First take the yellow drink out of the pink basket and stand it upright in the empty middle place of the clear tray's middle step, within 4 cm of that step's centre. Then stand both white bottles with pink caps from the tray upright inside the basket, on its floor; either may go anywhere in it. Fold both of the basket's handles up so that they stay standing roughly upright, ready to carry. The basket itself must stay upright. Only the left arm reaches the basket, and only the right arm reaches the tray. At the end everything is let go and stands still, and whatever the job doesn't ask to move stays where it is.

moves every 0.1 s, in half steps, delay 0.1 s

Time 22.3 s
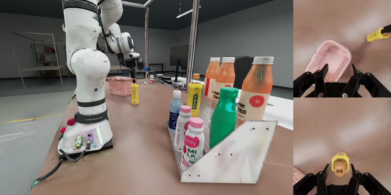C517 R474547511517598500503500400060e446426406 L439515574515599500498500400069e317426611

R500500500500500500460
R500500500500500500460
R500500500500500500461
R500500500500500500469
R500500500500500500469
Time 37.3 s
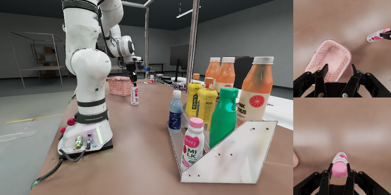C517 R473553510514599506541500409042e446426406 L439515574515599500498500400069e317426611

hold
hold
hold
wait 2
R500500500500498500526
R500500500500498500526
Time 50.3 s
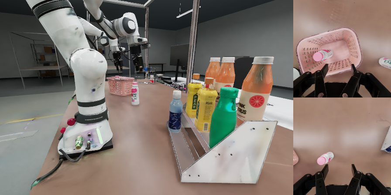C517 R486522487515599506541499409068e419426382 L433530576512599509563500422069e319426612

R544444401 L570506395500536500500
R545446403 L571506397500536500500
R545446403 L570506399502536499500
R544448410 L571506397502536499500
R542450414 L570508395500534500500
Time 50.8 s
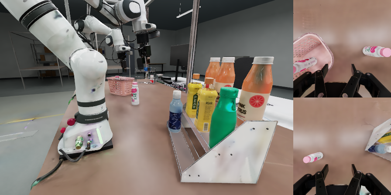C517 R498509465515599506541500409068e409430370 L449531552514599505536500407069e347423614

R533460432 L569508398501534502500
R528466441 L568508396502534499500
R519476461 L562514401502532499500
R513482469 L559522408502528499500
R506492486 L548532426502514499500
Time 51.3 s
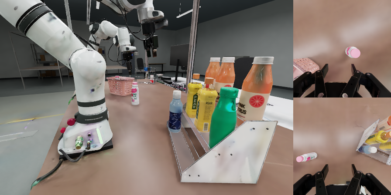C517 R506499448515599506541500409068e404433366 L465533525515599500504499400069e381435615

R502498495 L537534436
R500500500 L523530457
L518522469
L512514487
L504508496
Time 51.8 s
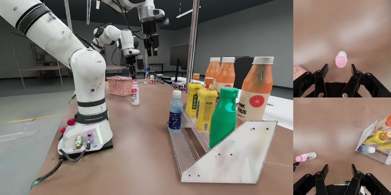C517 R507498446515599506541500409068e404434365 L473540511515599499498500400069e394447606

hold
hold
L500504500
L500506500
L500504500
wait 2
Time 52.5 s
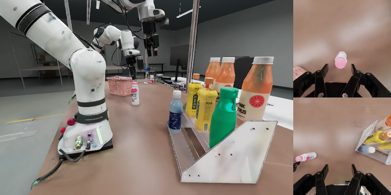C517 R507498446515599506541500409068e404434365 L474541510515599500498500400069e394448606

hold
L502518499
L503534501
L503550501
L503550501
L503538501
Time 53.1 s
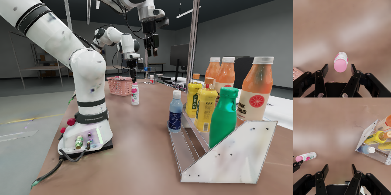C517 R507498446515599506541500409068e404434365 L474547511515599500498500400069e396450605

L502530499
L502514499
L500504500
hold
hold
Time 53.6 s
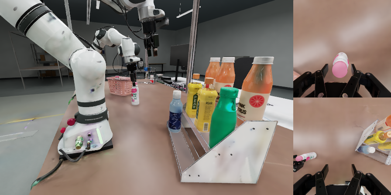C517 R507498446515599506541500409068e404434365 L474553511515599500498500400069e397452605

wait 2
L500500500501500502460
L500500500501500502460
L500498500500500500460
L499500498498500501460
L500500500498500501460
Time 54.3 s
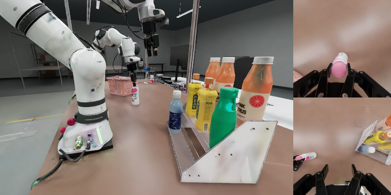C517 R507498446514599506541500409068e404434365 L475553511515599500498500400045e397452605

L500502500500500500460
L498502501500502500460
L498502501500500500460
hold
hold
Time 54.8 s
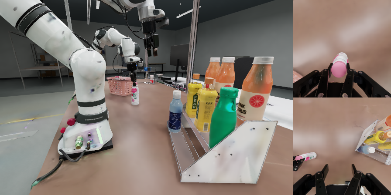C517 R507498446514599506541500409068e404434365 L474553511515599500498500400043e397452605

hold
hold
L500482500
L500462500
L500430500
L501412502
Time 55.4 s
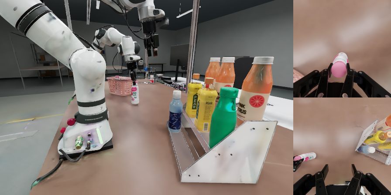C517 R507498446514599506541500409068e404434365 L474549511515599499498500400043e396450605

L496394509500492500490
L494386514500482500490
L485378532501472502490
L477382543501468502490
L468398565500468500490
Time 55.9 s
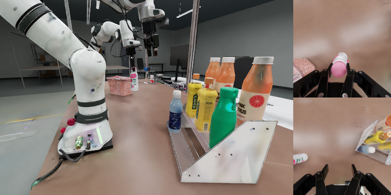C517 R507498446514599506541500409068e404434365 L472521515515599502514500401043e386441608

L461412582500468500490
L450438600500468500490
L447452603500468500490
L445476609500468500490
L445486609499468498490
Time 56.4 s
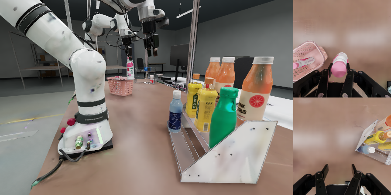C517 R507498446514599506541500409068e404434365 L461504539513599507543501410043e363427614

L446494610499468498490
L443496609499468498490
L443496609499470498490
L446496610497470499490
L447506608497470499490
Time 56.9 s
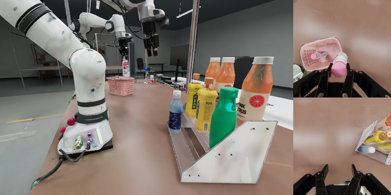C517 R507498446514599506541500409068e404434365 L447503569511599511568501427043e333423614

L446514606500468500490
L462558571500476500490
L477594539499482498490
L496624509499492498490
L503624501
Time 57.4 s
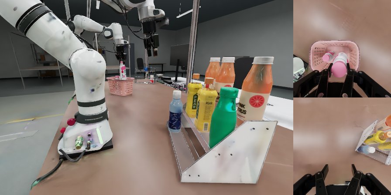C517 R507498446514599506541500409068e404434365 L437518589507599513583501444043e319425613

L506610495
L507604496
L506584499
L506570495
L507546496
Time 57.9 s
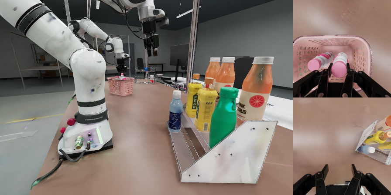C517 R507498446514599506541500409068e404434365 L436546589507599512583501445043e330423613

L507534496
L505512497
L504500496
L503496496
L504496498
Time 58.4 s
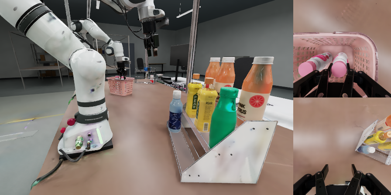C517 R507498446514599506541500409068e404434365 L437552589507599513583501445043e336423613

L504496498
L504496498
L504496498
L502496499
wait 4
L499500498500500500518
